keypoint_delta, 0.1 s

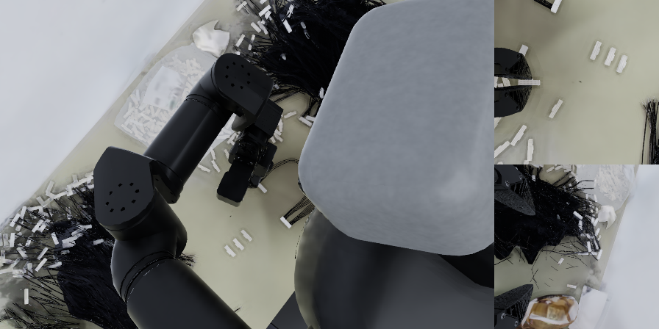R 256 693 515, -54 83 16, 29 0 96, 92. L -6 922 119, -12 95 -28, -91 0 41, 6. Camera 937, 0 99 17, 100 0 0

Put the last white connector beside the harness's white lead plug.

L499488501504501498494501502
